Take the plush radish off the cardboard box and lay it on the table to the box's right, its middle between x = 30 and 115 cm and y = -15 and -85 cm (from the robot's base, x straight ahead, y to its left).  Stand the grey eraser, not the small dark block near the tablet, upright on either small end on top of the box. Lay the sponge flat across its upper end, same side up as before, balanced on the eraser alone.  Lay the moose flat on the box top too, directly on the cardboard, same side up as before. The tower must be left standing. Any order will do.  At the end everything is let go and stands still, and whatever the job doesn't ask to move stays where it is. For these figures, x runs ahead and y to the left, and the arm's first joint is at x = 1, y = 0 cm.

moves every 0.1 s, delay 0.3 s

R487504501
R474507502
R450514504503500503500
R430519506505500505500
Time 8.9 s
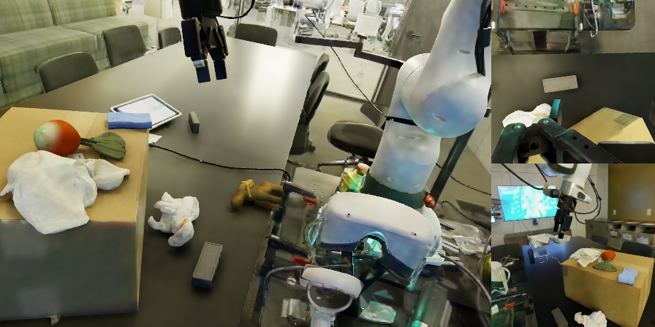C530 R492550406530591473470482406085e582453403

R415524507508500507500
R409526508510500508500
R406527509511501509500
R405526509511501510500
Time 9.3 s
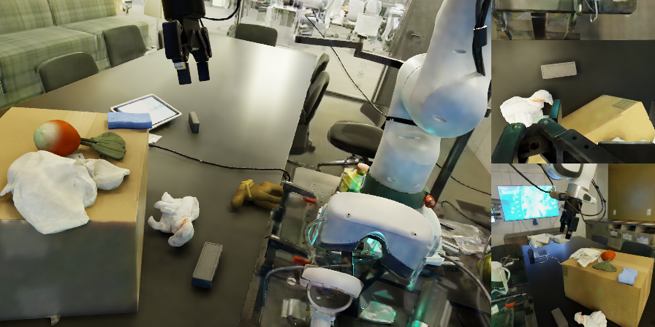C530 R477555407525594476471483406085e572455404

R405526510511501510500
R405526510512501510500
R405527510512501510500
R405528509511501511500
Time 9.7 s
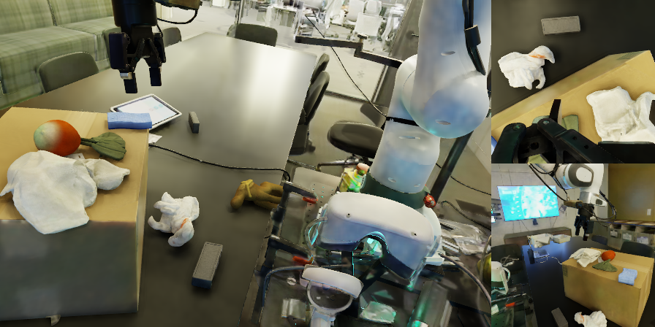C530 R455562409516597484473489404085e557460406

R409530509510501509500
R413532510508502508500
R432530509506502505500
R448529509504502503500
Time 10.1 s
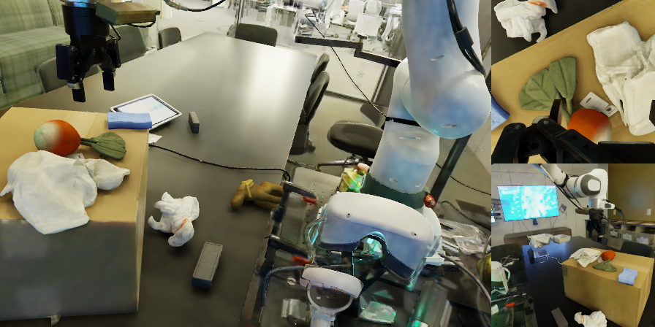C530 R430570411506600495474496403085e542470406

R467519507503501502500
R478508506503501501500
R486500505503501501500
R491496504503501501500
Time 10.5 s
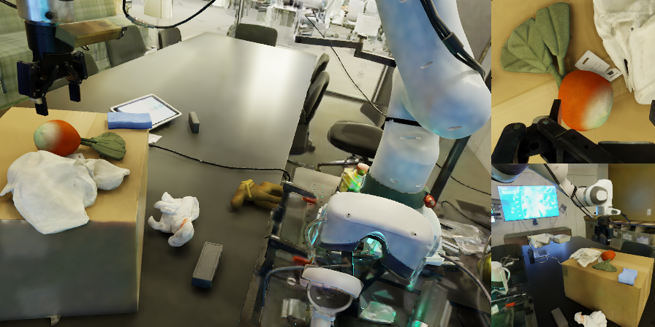C530 R414579411501600498474499403085e529481407

R495496504
R497497504
R498499503
hold
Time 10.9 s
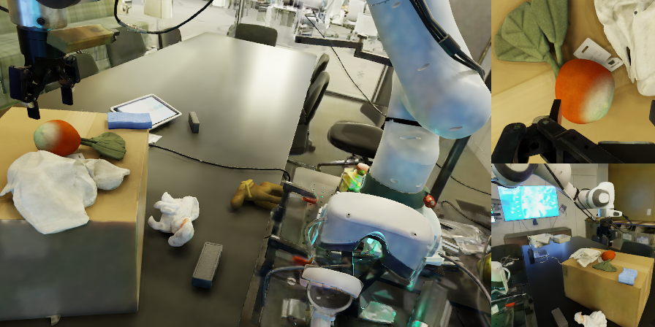C530 R410581412500600499474499403085e526485407

hold
hold
hold
hold
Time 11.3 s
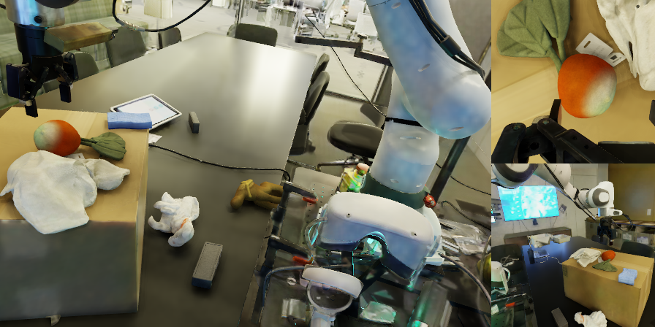C530 R409580413499600501473501404085e526485406

hold
hold
hold
hold
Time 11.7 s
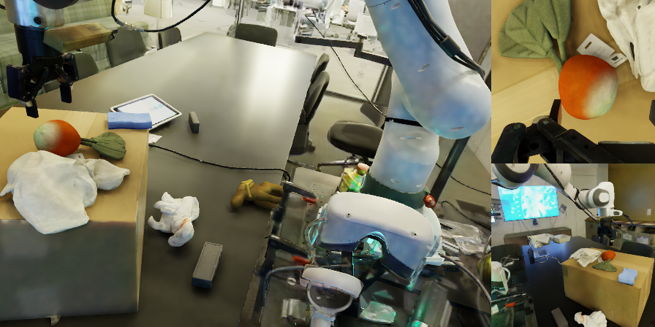C530 R409581413500600501473501404085e525486406

R499511505499501500500
R498522510499503500500
R497536510499503500500
R496546508499503501500
R493545505499502502500
R493540502499501503500
R493530501499501504500
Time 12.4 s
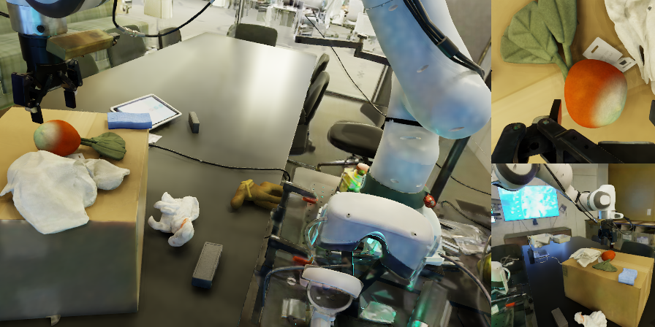C530 R410588415503600502471503404085e523489407

R494522500499501504500
R495512501499501504500
R496506501499501503500
R496502501499501503500
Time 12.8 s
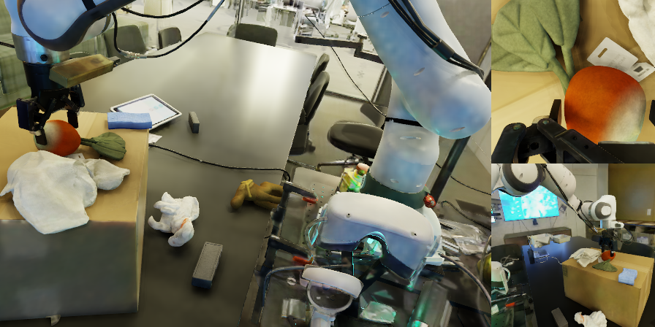C530 R409598416503600502471503404085e521493407

R496501500499501503500
R496501500499500503500
R496501500499500503500
R498501500
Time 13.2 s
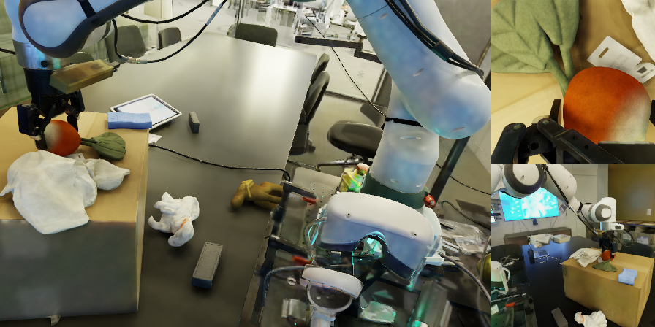C530 R409600416503600502470503405085e520494407

R500502500
R502502500
R502501499
R502500498
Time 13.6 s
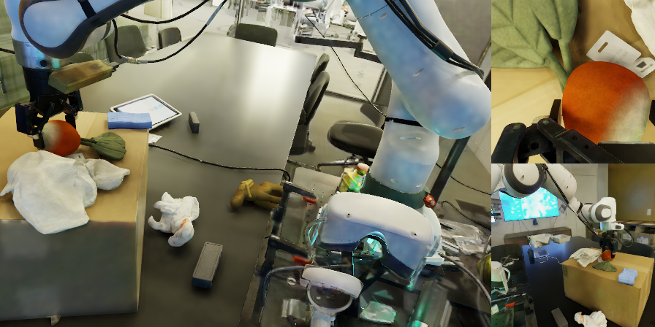C530 R408600416500600502470502405085e520494407

R502499497
R502498497
R502498498
R501498499
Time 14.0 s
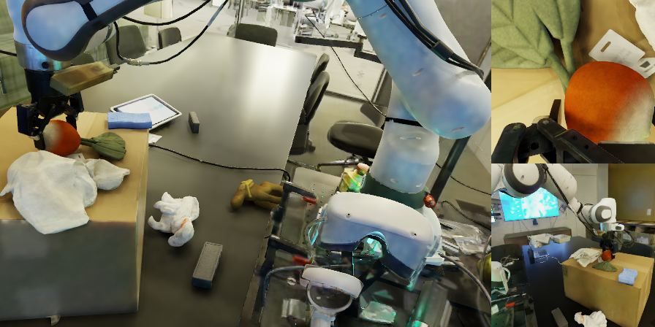C530 R408601416500600502470502405085e520494407

R501497500
R501497500
R501498500
R502499500
hold
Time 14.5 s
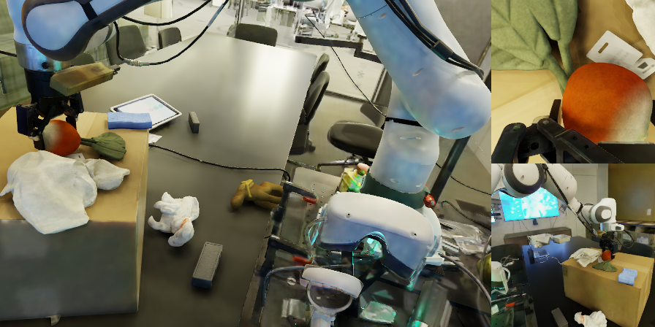C530 R408600416500600501470501405085e520494407

hold
hold
hold
hold
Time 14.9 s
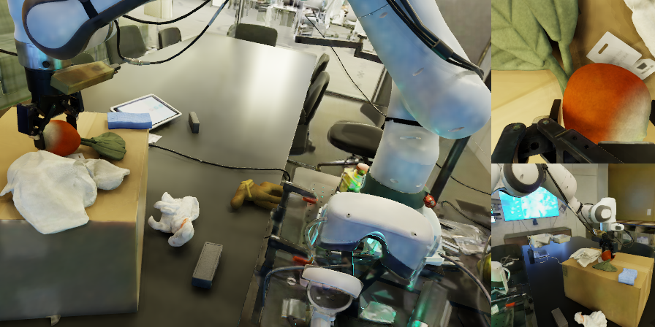C530 R408600416500600501470501405085e521493407

R499500500500500500460
R499499500500500500460
R499499500500500500460
R500500500500500500460
R500488500500500500460
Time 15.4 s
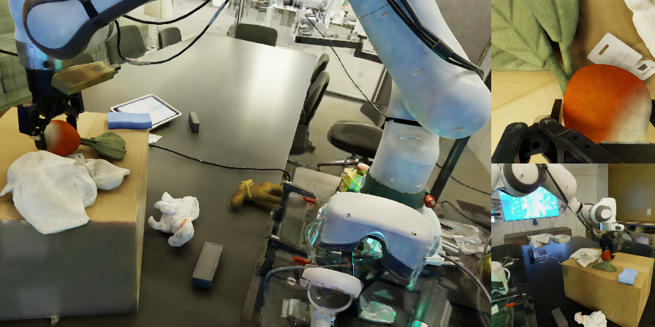C530 R408600416500600501470501404079e521493407

R501474500500500500460
R511462510500501500460
R522454519
R542456536500504498490
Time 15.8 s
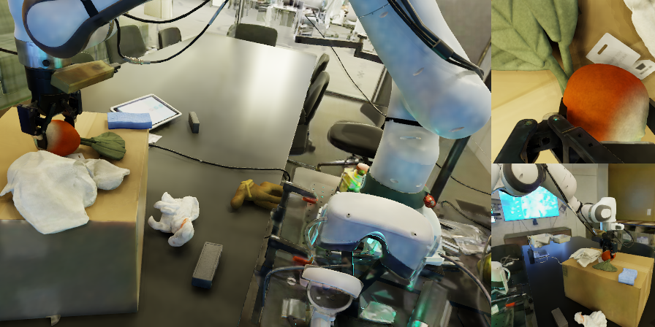C530 R408599416499600501470501404072e522491408

R559461549500506497490
R571470558500509497490
R577477562500511498490
R578484561500513499490
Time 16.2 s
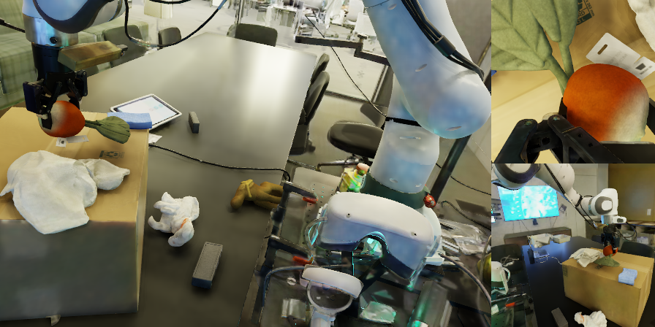C530 R413587424498600501468500405072e528483410

R576489560500514500490
R574496559500514501490
R571501558500514502490
R566513557501514502490
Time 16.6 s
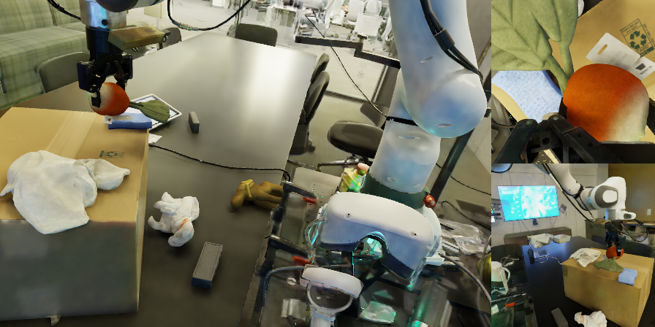C530 R432582442501600501458501409072e538473414

R563522557501514502490
R553538553501514502490
R544550549501514502490
R530563545501514501490
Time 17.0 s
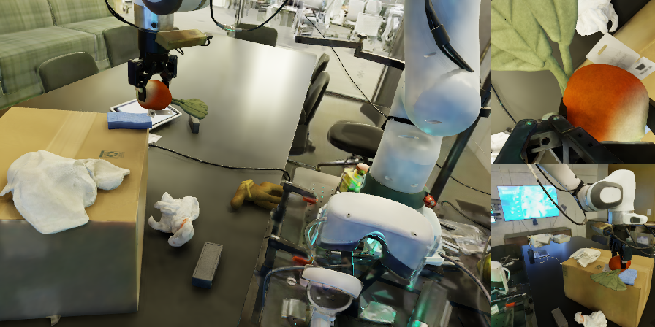C530 R455586464502600500443501418072e549466418

R518573543501514501490
R506581544501514501490
R499586546501514501490
R494589548502514500490
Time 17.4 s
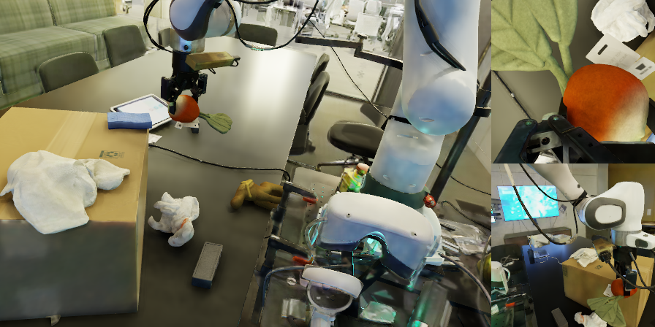C530 R469599476501600500432500426072e549467422

R489589551502514500490
R485590550502512500490
R483591549502510501490
R482584541502508501490
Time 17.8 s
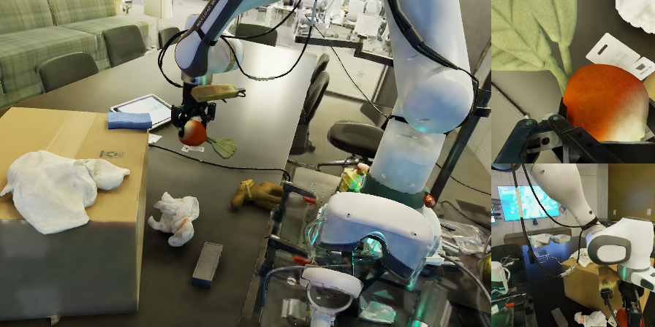C530 R475626488501600499421500438072e538481432

R482578533501506501490
R482564522501503502490
R482552514501502502490
R483539510
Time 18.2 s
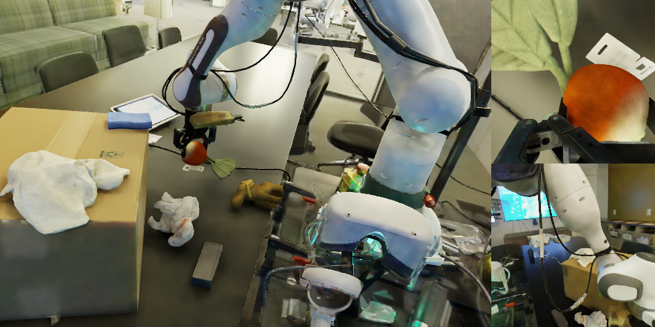C530 R476650498502600500416502445072e530498441

R484530507
R485519507
R486512507
R487507507
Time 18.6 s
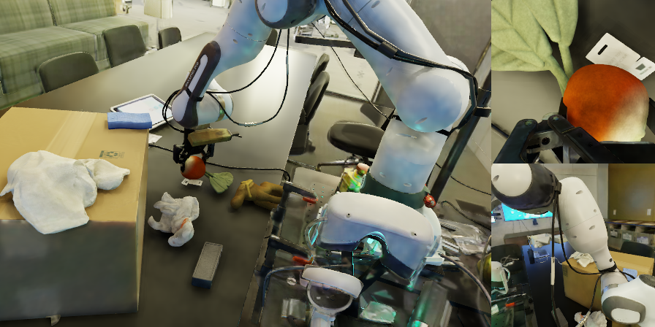C530 R475662499502600500416502446072e527509445

R487505507
R488505507
R490506505
R493506503
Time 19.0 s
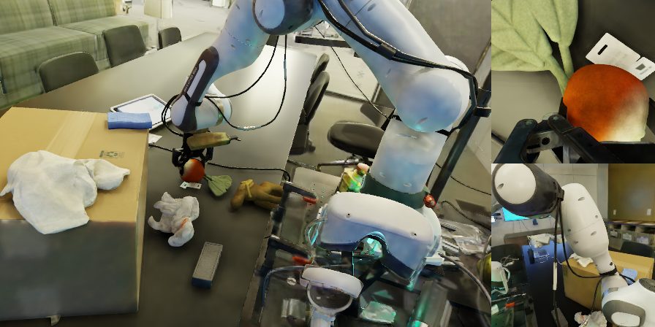C530 R474664500501600500416501446072e526512445

R497504502
R499502501
hold
hold
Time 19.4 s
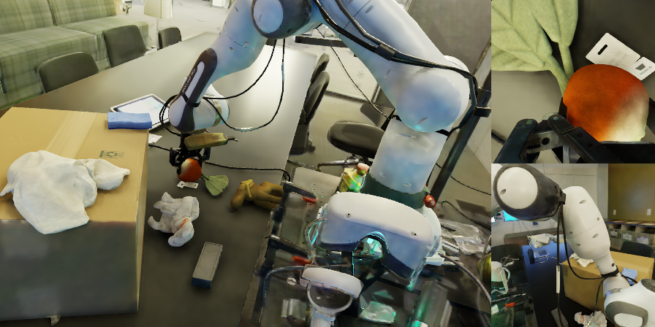C530 R472665501500600501416501446072e526514446

R502500499
R502499498
R502499498
R502499499
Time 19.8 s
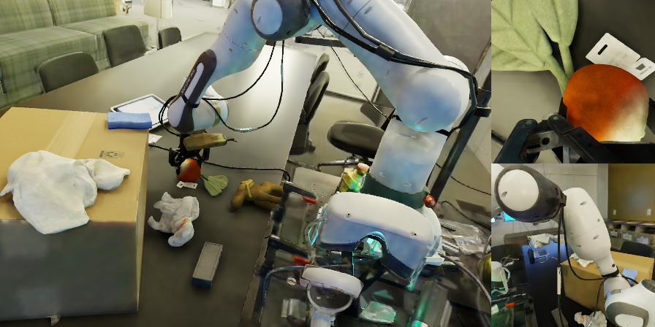C530 R471666502500600501415500447072e526514446

R502499499
R502499499
R502499498
R502499499500500499514
R502499499500500499513
R502499499500500499513
R502499499500500499509
R504485496
R507471493
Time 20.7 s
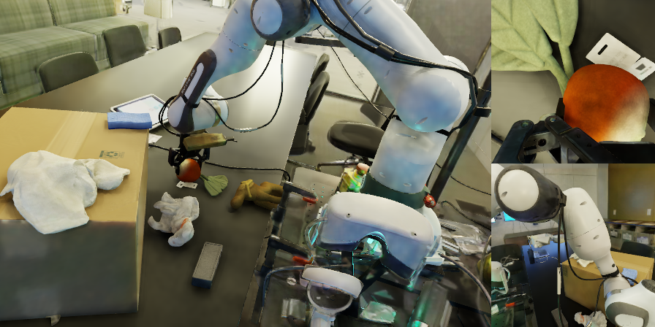C530 R471666502500600501415500447080e526514446

R514451489500498499500
R521434485500497499500
R539430478500486499500
R557432472500474499500
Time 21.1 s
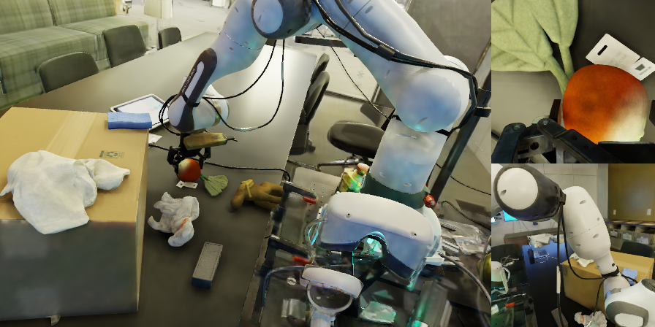C530 R472663501500600501415500447085e527510445

R571442469500464499500
R577450469500459500500
R578459469500456501500
R577466469501454502500
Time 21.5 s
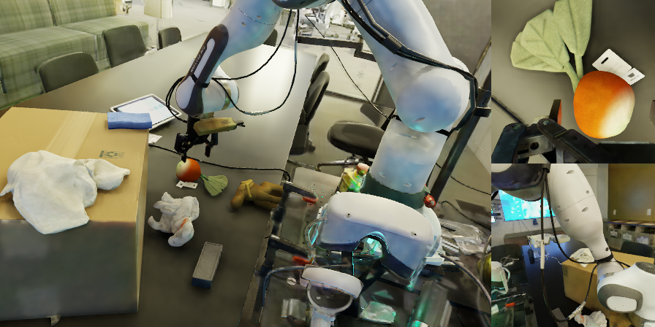C530 R482646497501600500425501433085e534494443

R576475470501453503500
R574483470501453503500
R572495472502456503500
R568505474502459503500
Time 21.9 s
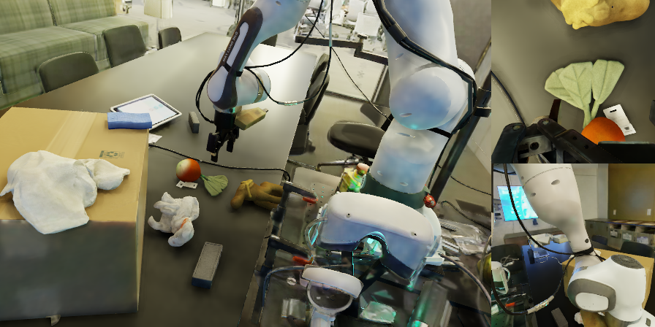C530 R502639491502600499455500411085e545481443

R549516481502470504500
R530523487502480504500
R511517495502488504500
R499511501502492503500
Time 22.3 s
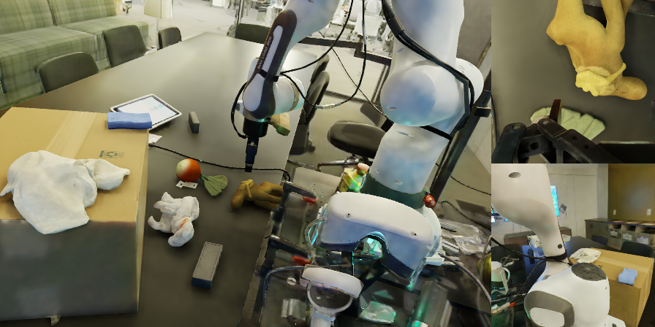C530 R525640483503600498494499400085e555476445

R494505504503495503500
R492500507503496503500
R493499508503496503500
R493499507503496503500
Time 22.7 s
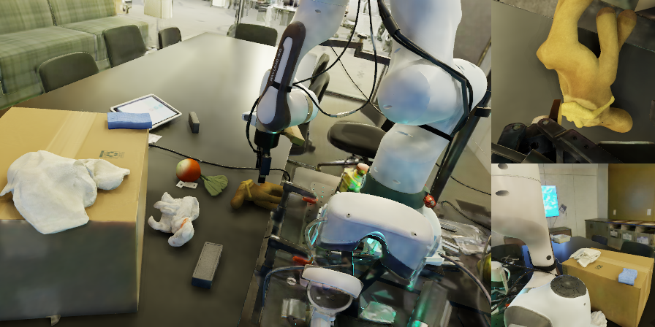C530 R532646479502600498505498400085e556478449

R495499506502497502500
R497500504
R499501502
R499501502
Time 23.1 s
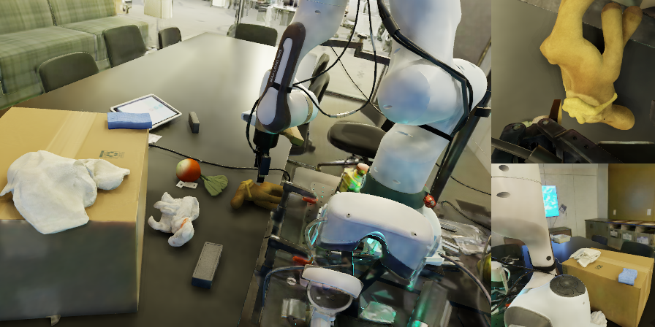C530 R531645480500600500507500400085e556478449

hold
hold
hold
hold
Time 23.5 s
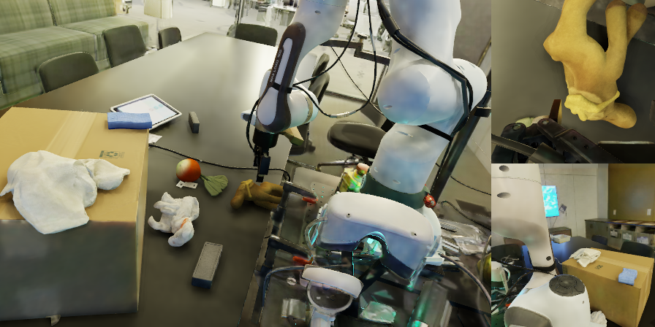C530 R530645481499600500508500400085e556478449

hold
hold
hold
R501514502
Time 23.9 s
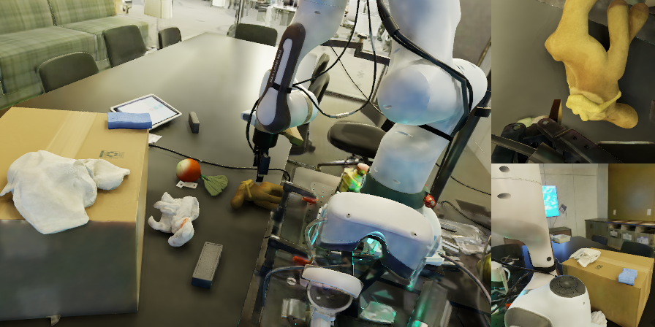C530 R530645481499600500508501400085e556479450

R501527504
R501543504
R501555505
R502555504
R502550505
R501539506
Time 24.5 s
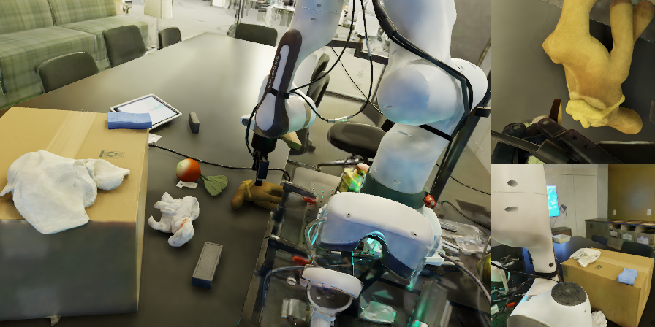C530 R530653481499600500508500400085e553485454

R501530506
R502519503
R503511502
R502505503
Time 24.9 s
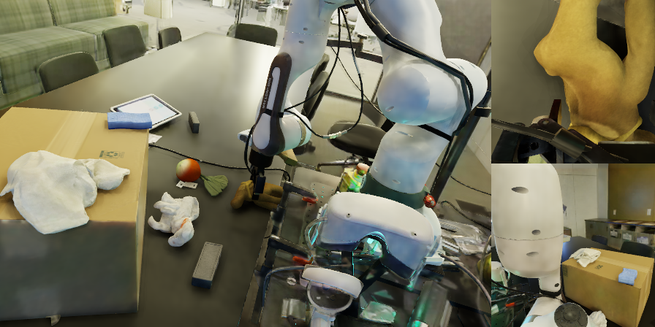C530 R530664482498600499507500400085e550496460

R502501503
R502499503
R502499502
hold
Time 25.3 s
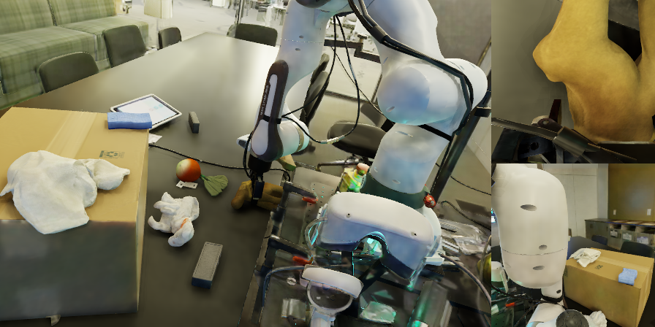C530 R530668482499600499507499400085e548500462

hold
hold
hold
hold
